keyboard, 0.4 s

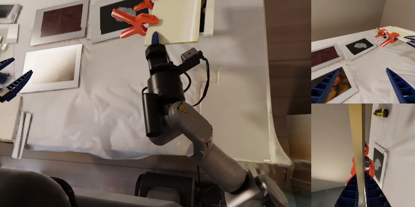R -144 528 349, -16 21 96, 3 98 -21, 10. L -535 436 255, 52 38 76, 84 -10 -53, 102. Camera 699, -26 93 25, 96 26 0

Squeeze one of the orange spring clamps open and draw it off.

R> x10 L> d69 r51 w26 i9 e4 l16
